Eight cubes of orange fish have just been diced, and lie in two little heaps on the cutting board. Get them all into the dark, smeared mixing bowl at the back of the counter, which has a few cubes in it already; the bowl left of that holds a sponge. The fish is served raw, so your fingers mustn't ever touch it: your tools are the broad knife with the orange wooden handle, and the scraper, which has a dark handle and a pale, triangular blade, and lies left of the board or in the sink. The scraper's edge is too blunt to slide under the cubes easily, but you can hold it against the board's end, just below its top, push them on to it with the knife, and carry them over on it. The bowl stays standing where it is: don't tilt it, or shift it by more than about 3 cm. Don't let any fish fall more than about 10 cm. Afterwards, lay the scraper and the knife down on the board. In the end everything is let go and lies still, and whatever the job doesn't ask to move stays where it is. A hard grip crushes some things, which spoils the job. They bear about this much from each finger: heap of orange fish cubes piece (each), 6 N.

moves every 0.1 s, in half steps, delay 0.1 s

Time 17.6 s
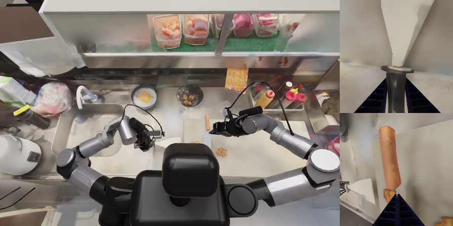C564 R548745340446581523582557493003e620659277 L467760329534594507512503401030e392700291

R494498503503500506498 L502500500500504500490
R492498501501500506498 L502502500
R494498501 L502502498500504500490
hold
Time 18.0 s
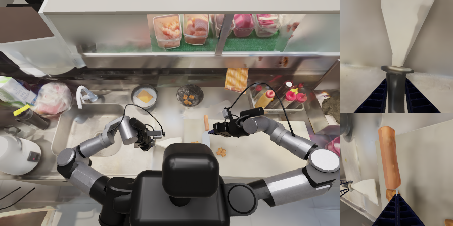C564 R547745340443579524580560494003e620660277 L468760329534594507510503401030e392701291

hold
hold
hold
hold
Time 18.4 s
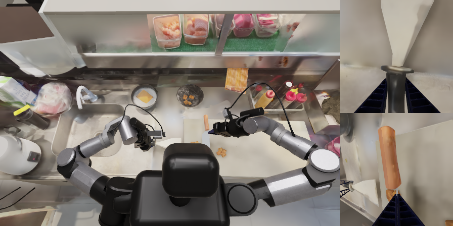C564 R547745340443578524580560494003e620660277 L468760329534594506509503401030e392701291

hold
R502512498498500498498 L504506500
R504524498496502496498 L508512501500500498490
R504518498 L506510501
R502518498 L506508501
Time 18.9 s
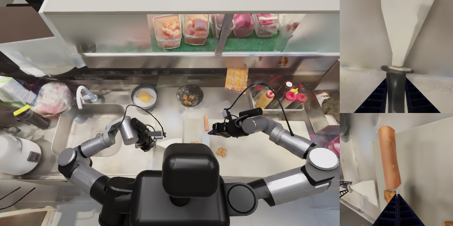C564 R547748340444580523580559492003e620660279 L469761329534594506509503400030e393702292

R502526498498500498498 L508510501500500498490
R504522496 L506508501
R502514500 L504504502
R500514502 L506502501
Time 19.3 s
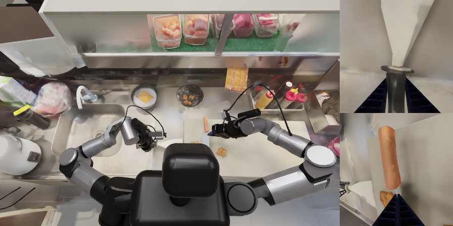C564 R547751339444580522581558492003e619661280 L470763329535594506509503400030e393703292

R492512501 L506502501
R484508499 L506502501
R476504498
R470502499
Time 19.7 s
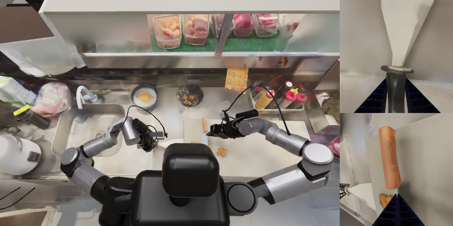C564 R545753340445580522581558491003e618662282 L471763329535593506509503400030e394704292

R470500499
R482500498
R482500498
R474500500
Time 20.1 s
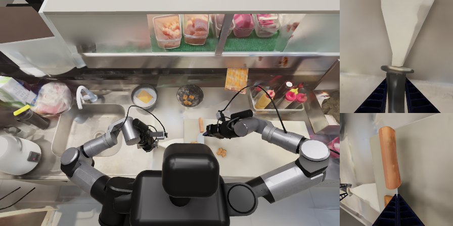C564 R540753340445580522581558491003e617661285 L471763329535593506509503400030e394704292

R468500499
R480500498
R480500498
R474500500
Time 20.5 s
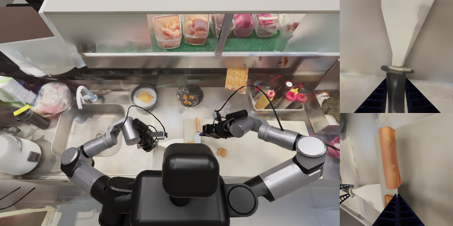C564 R535753340445580522581558491003e615661289 L471763329535593506509503400030e394704292

R470500499
R480500498
R482500498
R480500500
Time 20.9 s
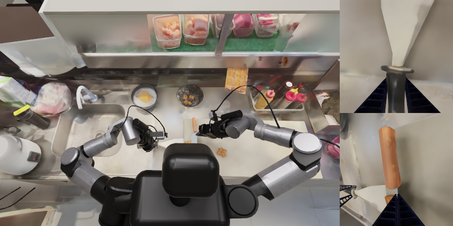C564 R531754340445580522581558491003e613660292 L471763329535593506509503400030e394704292

R478500498
R480500498
R484500499
R486500499
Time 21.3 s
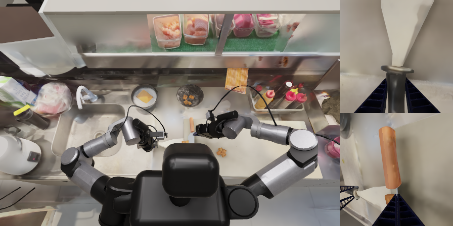C564 R526754340445580522581558491003e610660295 L471763329535593506509503400030e394704292

R486500499
R486500499
R488500499
R490500499
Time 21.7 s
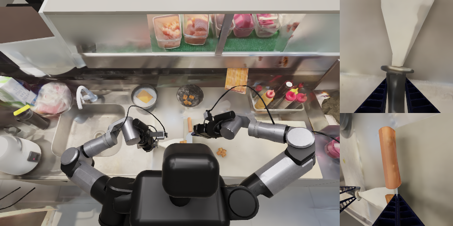C564 R524754340445580522581558491003e609659296 L471763329535593506509503400030e394704292

R490500499
R490500499
R490500499
R492500499
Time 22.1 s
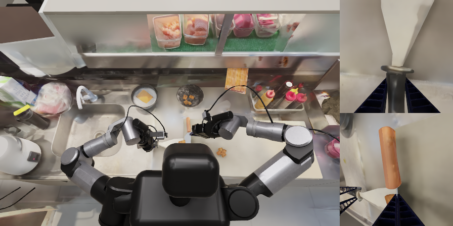C564 R522754341445580522581558491003e607659298 L471763329535593506509503400030e394704292

R494500499
R492500499
R492498499
R492498499
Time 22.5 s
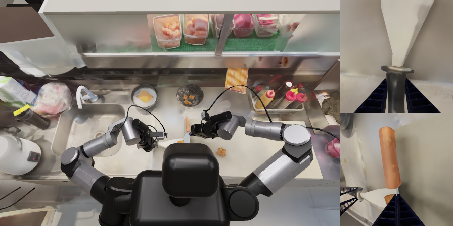C564 R520754341445580522581558491003e606658299 L471763329535593506509503400030e394704292

R492500499
R490500499
R492500499
R492500499
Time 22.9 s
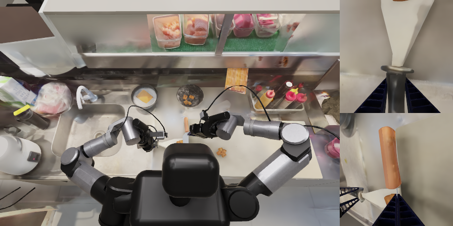C564 R519754341445580522581558491003e605658300 L471763329535593506509503400030e394704292

R496500498
hold
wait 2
R510492497 L494500501
R520484498 L488500503
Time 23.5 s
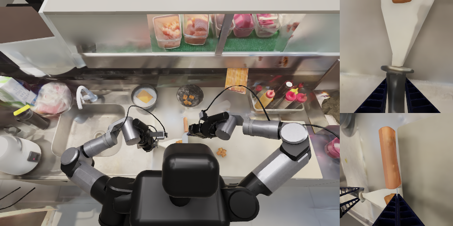C564 R518753340445580522581558492003e605658300 L471763329535593506509503400030e394704292

R516488499 L490498503
R516494497 L492496505500498498490
R524494494 L493494507
R528494496 L491492509500500496490
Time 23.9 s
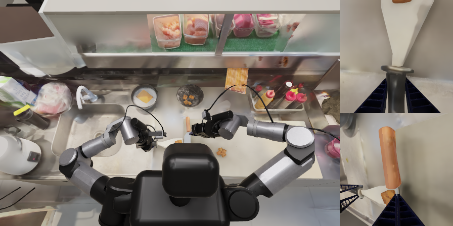C564 R522751340445580522581558492003e608658296 L470763330536593506509503400030e393703291

R522494496 L493492507
R524496494 L493492511502498498490
R528496494 L495488514502498496490
R530496493 L495486516501498494490
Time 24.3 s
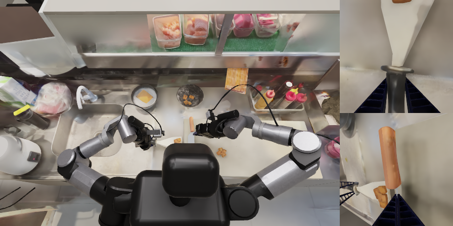C564 R527750339445580522581558492003e612658292 L469761331538592506510503400030e392702290

R524496494 L495486516
R526496494 L499488516500496498490
R528494494 L502486520502494498490
R530494493 L504486520502492496490
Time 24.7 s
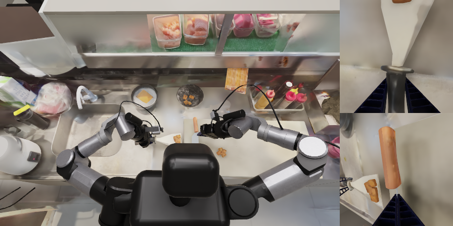C564 R533749338445580522581558492003e615659287 L468759335540591507512503401030e392701290

R526496496 L504488520502494496490
R526496496 L506488520502492498490
R528496496 L508488521502490498490
R530496497 L508490523502490500490
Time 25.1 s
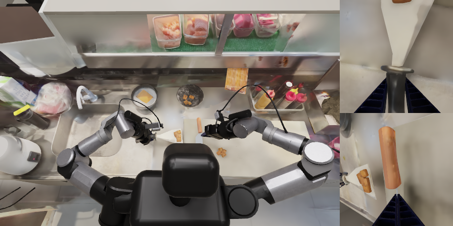C564 R538748337444580522581558492003e617659283 L469757338541590511518503402030e392701292

R528496498 L506492522502490500490
R528496498 L506492520502490500490
R530498495 L506492522502488500490
R532498495 L508492521502490500490
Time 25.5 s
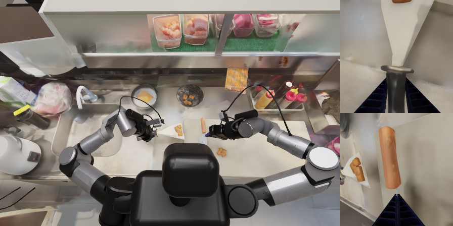C564 R543747336444580522581558492003e619659278 L471755343541590515526505403030e394701294

R528498496 L506494518500490500490
R528500498 L506494520500490500490
R530500495 L506494522502490500490
R532500495 L508492521502488500490
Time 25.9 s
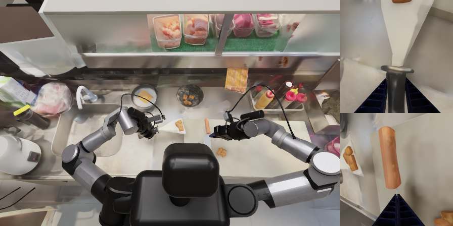C564 R549747335444580522581558492003e621659274 L472753347540590519533505406030e396701296

R528500496 L508492517502490500490
R528500498500502500498 L508492519502490502490
R530502495 L506494522502490502490
R532502493 L508494521502490500490
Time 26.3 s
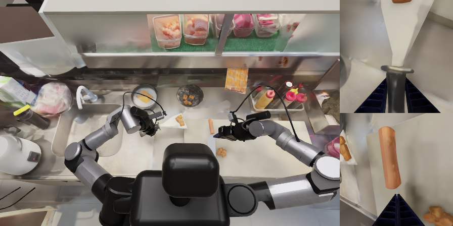C564 R555746335444580523581558492003e622659271 L474752351538589524541507409030e398702299

R530502493 L506494520500490500490
R530502495 L508494519502490502490
R530502495 L508494521504490504490
R532502495 L510496519502492504490
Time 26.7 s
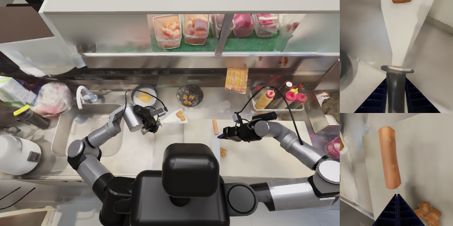C564 R560747334444580523581558492003e623659267 L476750356536589528548508413030e401702302

R530502493 L508496519502492502490
R530502493 L508498519502492504490
R530500493 L508498519503492506490
R532500495500502500498 L512498521502492504490
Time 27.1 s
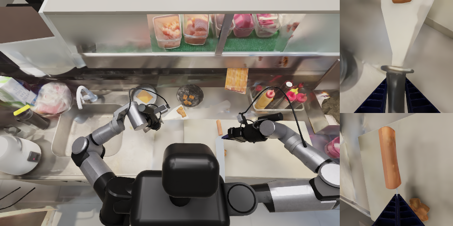C564 R566747333444580523581558492003e623660265 L478750360532590531553511416030e405702305

R530502495 L510498519502492504490
R530502493 L508498519503492506490
R530502493 L510498521504492506490
R532502493 L510498521504490506490
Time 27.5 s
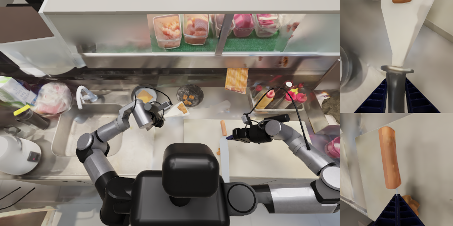C564 R571747332445580523581558492003e624660262 L480749364527590535558514419030e410701309

R530500493 L510498517503492506490
R530500493 L510498519503492506490
R530502493 L510498521504492506490
R532504493 L510498521504492506490
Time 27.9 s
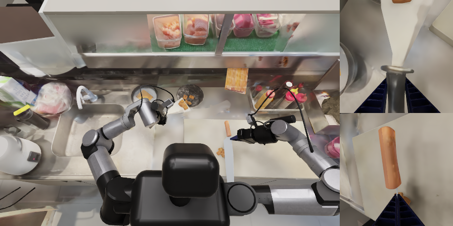C564 R577747331445580523581558492003e624660260 L482749368521590539562518424030e415701313

R528502496 L508498519502492504490
R526508496 L510498521503492506490e521480516
R524514496 L510498525503490508490e526476520
R526518494 L514496527504490506490
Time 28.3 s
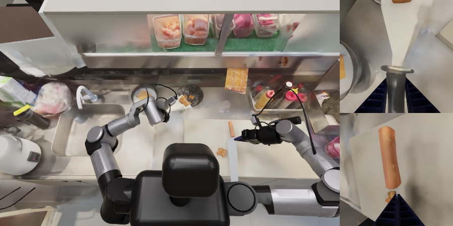C564 R582748330445580524581558492003e624660260 L484748372515590542566522428030e420699316

R516512497 L508498517504492504490
R508514497 L505500516503494506490
R500518498 L508498521503494508490
R502522498 L510496525505492508490e531476515
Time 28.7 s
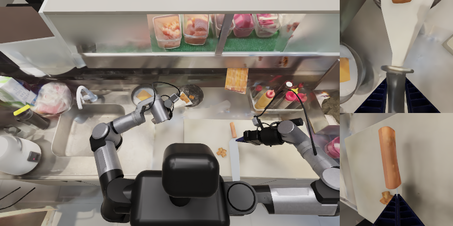C564 R585750330445580523581558492003e624660261 L487748377510589545569527432030e425697319

R490514497 L506494526505494510490e529472516
R478508498 L504492524503500512490
R470506499 L504494524503502514490
R468502501 L500494522503502514490
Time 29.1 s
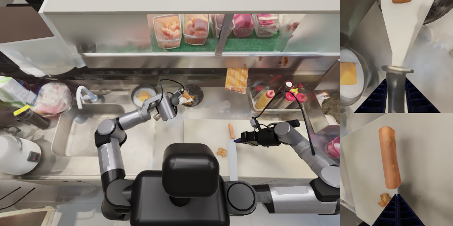C564 R582753330445580523581558491003e624660262 L489747381502588547568533435030e432693321

R468500501 L497494516503504512490
R468498501 L495492516503506512490
R472500500 L497494514501506512490e515472507
R470500501 L497492516501506512490e517470507
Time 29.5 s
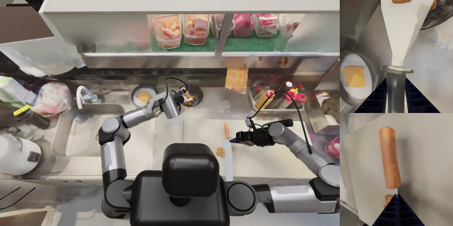C564 R576754330445580523581558491003e624660263 L489746385497587549563540433030e436690323

R470498499 L494490519503506514490
R468498499 L497492516503506512490
R472498500 L497494514501506512490
R470498501 L495492514501506512490
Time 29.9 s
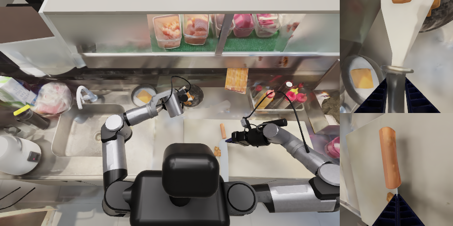C564 R571754330445580523581558491003e624660264 L489744388492586550556546431030e440686324

R470498501 L495492516503506512490
R468498499 L495492516503506514490
R472500500 L497494514501506512490e518478502
R470500501 L499490514501506512490e518476502
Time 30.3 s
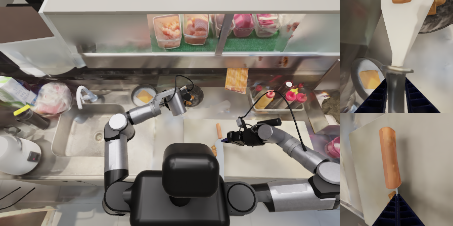C564 R565754330445580523581558491003e623660266 L488743391487585552548551429030e444685324

R470498501 L497486516503506514490
R468498499 L499488514503508512490
R472498500 L497490514501506512490
R472498500 L499488514501506512490
